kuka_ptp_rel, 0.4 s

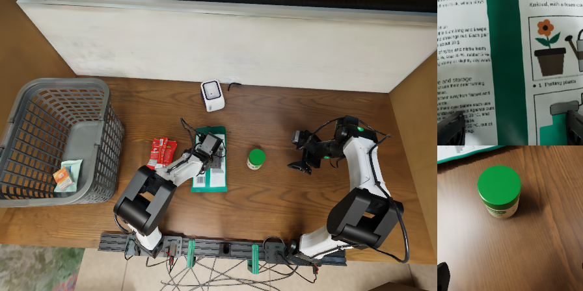R joints -16 102 81 -71 -41 -92, 335 -235 165, 16 62 -76, 97 -24 0, 97. L joints -29 105 56 -18 -5 -28, 347 76 27, 38 -10 -92, -3 -99 10, 69. Camera 26 36 908, 40 0 -92, 6 -100 2

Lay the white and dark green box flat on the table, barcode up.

R: GRIP(96.6)
L: PTP_REL {A1 -0.07, A2 0.21, A3 0.17, A4 -0.15, A5 -0.03, A6 0.27}
L: GRIP(63.9)
